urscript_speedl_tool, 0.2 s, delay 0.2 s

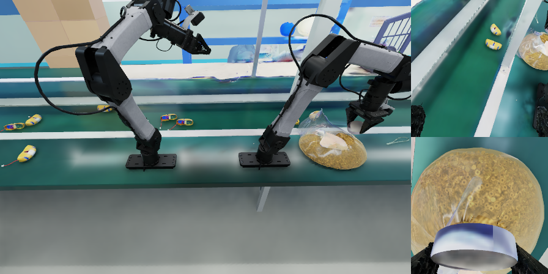R 582 456 586, 3 100 3, 28 2 -96, 57. L -12 206 753, 82 51 27, 36 -10 -93, 90. Camera 587, -1 65 76, 100 2 0

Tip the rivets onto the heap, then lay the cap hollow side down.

speedl(in_tool([0.001, -0.002, -0.004, -0.02, 0.02, 0.01]), a=5) # right
rq_move(118) # right
speedl(in_tool([0.000, 0.000, 0.000, 0.00, 0.00, 0.00]), a=5) # left
rq_move(12) # left
